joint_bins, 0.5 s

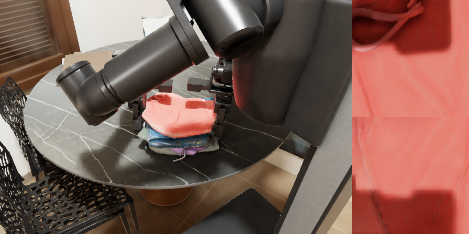R joints -47 -26 85 -110 -124 52 -81, 204 -2 16, 5 4 -100, 72 -70 1, 92. L joints -42 50 -67 -101 -31 12 -77, 396 210 8, -2 -4 -100, -80 61 -1, 92. Camera -321 549 655, 65 -46 -60, -57 -82 0

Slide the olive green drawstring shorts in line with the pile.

127 124 128 125 127 128 128 255 128 129 127 127 128 130 128 255
